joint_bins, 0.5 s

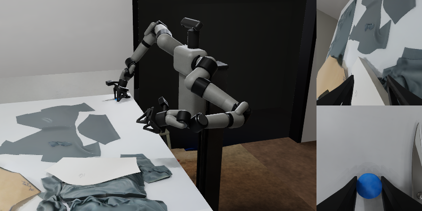R joints -36 103 -72 -98 71 10 -18, 300 -521 24, 38 5 -93, 14 -99 1, 32. L joints 39 58 57 -120 26 -34 -66, 425 322 201, 59 -71 -39, -64 -10 -76, 46. Torso joints 695. Base. Camera 894 1674 806, -35 -87 -34, -93 37 0

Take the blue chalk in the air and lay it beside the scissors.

132 124 128 131 128 125 130 142 134 106 151 135 113 128 118 117 128 128 128 128
